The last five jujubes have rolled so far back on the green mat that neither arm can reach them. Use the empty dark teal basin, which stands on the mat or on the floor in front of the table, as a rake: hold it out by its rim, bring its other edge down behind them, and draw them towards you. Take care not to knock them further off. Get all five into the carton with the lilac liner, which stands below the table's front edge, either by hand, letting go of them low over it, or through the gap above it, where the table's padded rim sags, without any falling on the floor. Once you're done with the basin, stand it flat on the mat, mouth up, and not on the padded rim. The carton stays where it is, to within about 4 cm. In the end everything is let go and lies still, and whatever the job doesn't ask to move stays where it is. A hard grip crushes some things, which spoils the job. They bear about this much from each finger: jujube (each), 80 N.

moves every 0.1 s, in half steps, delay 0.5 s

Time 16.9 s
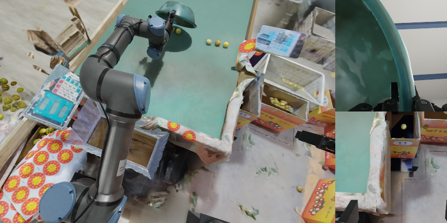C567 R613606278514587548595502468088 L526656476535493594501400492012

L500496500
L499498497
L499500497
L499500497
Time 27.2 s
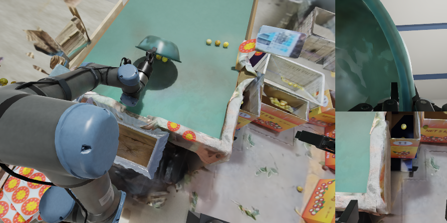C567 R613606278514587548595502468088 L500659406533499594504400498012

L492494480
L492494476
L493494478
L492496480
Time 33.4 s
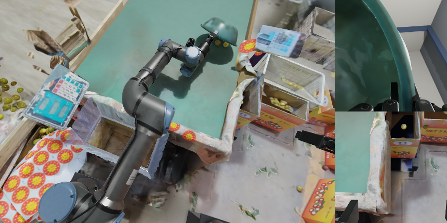C567 R613606278514587548595502468088 L592668457559474577488404476012

L479492485
L476492486
L478492486
L479492485
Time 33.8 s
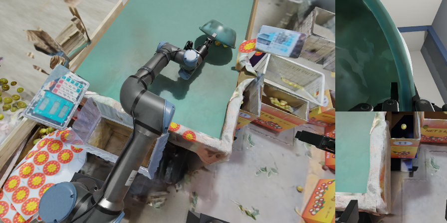C567 R613606278514587548595502468088 L589671454559474577488404476012

L478492482
L479492485
L479492485
L478492482
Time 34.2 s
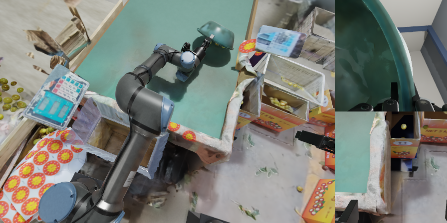C567 R613606278514587548595502468088 L585671450559474577488404476012

L480492483
L479492485
L477492484
L479492485
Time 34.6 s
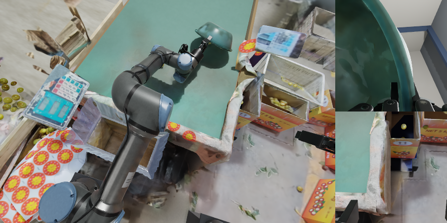C567 R613606278514587548595502468088 L582671447559474577488404476012

L480492483
L478492482
L480492483
L480492483
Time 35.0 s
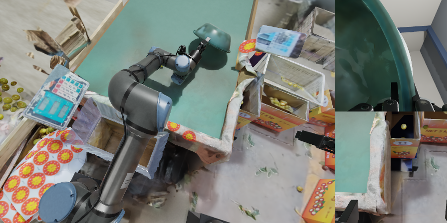C567 R613606278514587548595502468088 L578671444559474577488404476012

L478492482
L480492483
L481490484
L480488481499500502490
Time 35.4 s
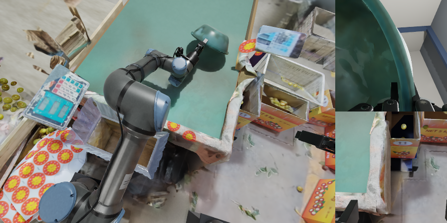C567 R613606278514587548595502468088 L575671441559474577488404476012

L480486483
L480484483497500501490
L480486483497500501490
L481486484
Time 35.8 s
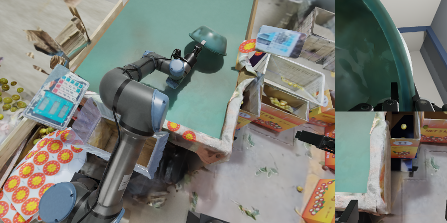C567 R613606278514587548595502468088 L571671438559474577488404476012

L481484484498500504490
L480482483496500504490
L481482484
L483482485496500504490
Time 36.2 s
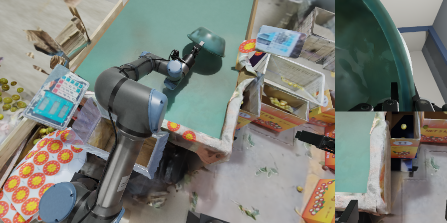C567 R613606278514587548595502468088 L568670434559476577489403478012

L482480482496500504490
L483480485496500504490
L484482483496500504490
L484482483496500504490
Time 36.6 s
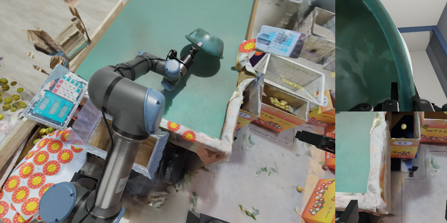C567 R613606278514587548595502468088 L565668431560479578491402480012

L484482483496500504490
L483482485494500504490
L482480482494500504490
L482482482496500504490
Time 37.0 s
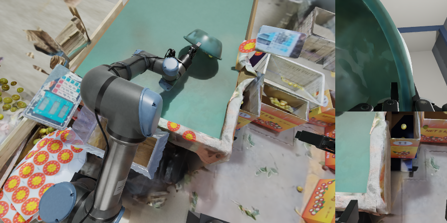C567 R613606278514587548595502468088 L562666428560483578493402484012

L482482482496500504490
L482480482495500506490
L484482483494500504490
L484482483496500504490
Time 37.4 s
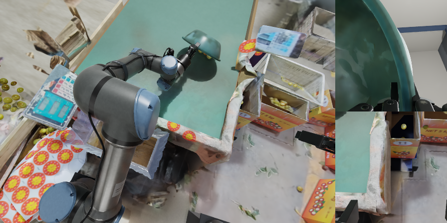C567 R613606278514587548595502468088 L559664425561488579496401487012

L482482482494500504490
L481482484496500504490
L482486482
L481490479499500502490
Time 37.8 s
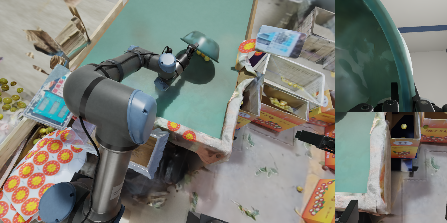C567 R613606278514587548595502468088 L557662421561493579499400491012

L483490480
L482490482
L479492480
L480492481
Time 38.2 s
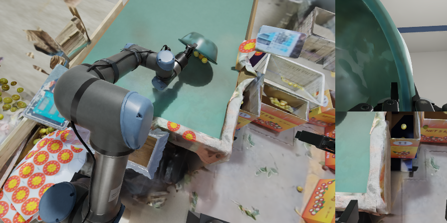C567 R613606278514587548595502468088 L554660418561497579502400495012

L481492479
L481492479499500502490
L483492480
L482492482
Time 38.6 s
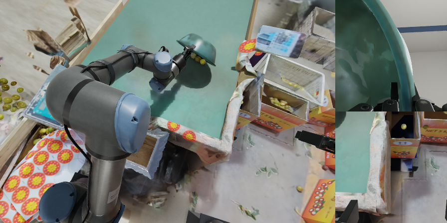C567 R613606278514587548595502468088 L551660415561498579503400496012

L481494479
L481494479
L483494480
L481494479
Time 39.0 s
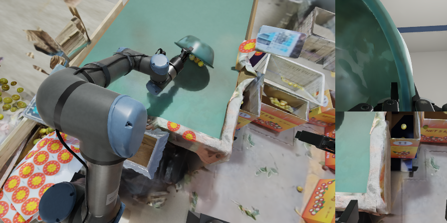C567 R613606278514587548595502468088 L547660411561499579503400496012

L482494482
L481494479
L481494479
L481494479
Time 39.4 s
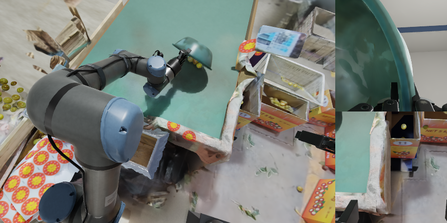C567 R613606278514587548595502468088 L545660407561500579503400497012

L482494482
L480494478
L483494480
L483494480
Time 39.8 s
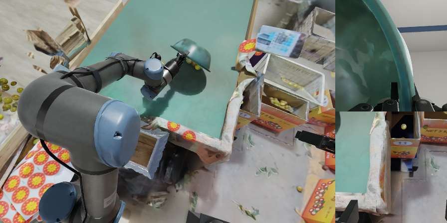C567 R613606278514587548595502468088 L542660403561500579503400497012

L481494479
L480494481
L481494479
L481494479
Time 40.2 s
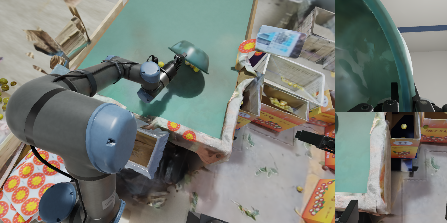C567 R613606278514587548595502468088 L538660400561500579503400497012

L483494480
L482494482
L481494479
L481494479
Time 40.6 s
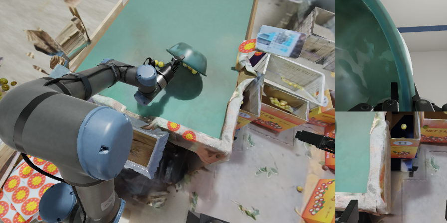C567 R613606278514587548595502468088 L535659396561500579503400497012

L483494480
L481494479
L482494482
L481494479
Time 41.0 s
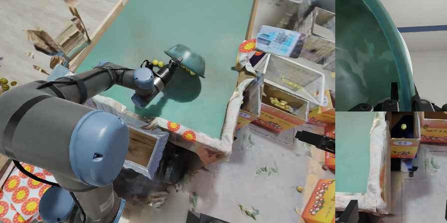C567 R613606278514587548595502468088 L532659392561500579503400497012

L481494479
L481494479
L482494482
L481494479
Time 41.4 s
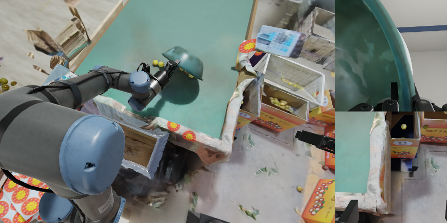C567 R613606278514587548595502468088 L529659389561500579503400497012

L483494480
L498458504503502499490
L512424524
L505388538515512501490
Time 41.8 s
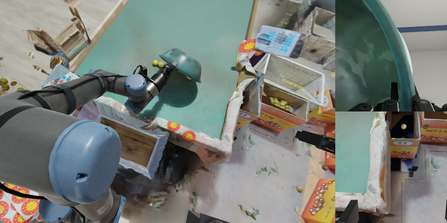C567 R613606278514587548595502468088 L526659385561500579503400497012

L490380538523522503490
L473374540532530503490
L473372540532532503490
L469374538534532504490
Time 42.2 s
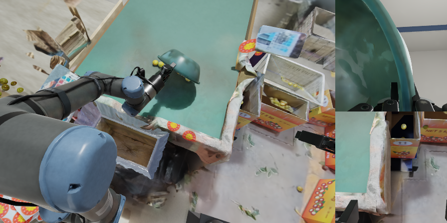C567 R613606278514587548595502468088 L524656383562499579503400496012

L470374536534532504490
L468376536534532504490
L470380536532532503490
L479422523521520504490
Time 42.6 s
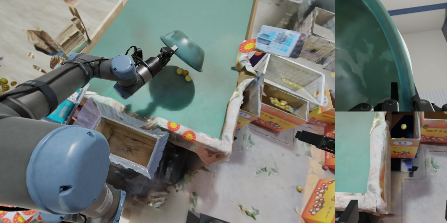C567 R613606278514587548595502468088 L523635390572490569503402482012

L490468511508508502490
hold
L499496502
hold
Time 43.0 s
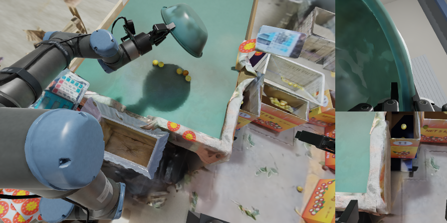C567 R613606278514587548595502468088 L518613397585479549499408461012

hold
hold
hold
L503500499504502502490
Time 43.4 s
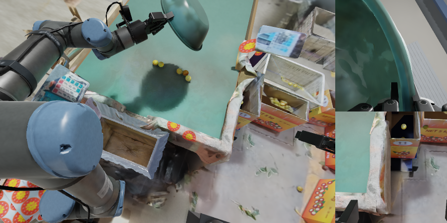C567 R613606278514587548595502468088 L516606399588477542498410456012

L513500497511506505490
L526504493521512511490
L541512490534520517490
L550524485546526524490
L557538484557530529490
L560554483566534533490
L558574487573536537490
L552598495580538541490
L544620507586538543490
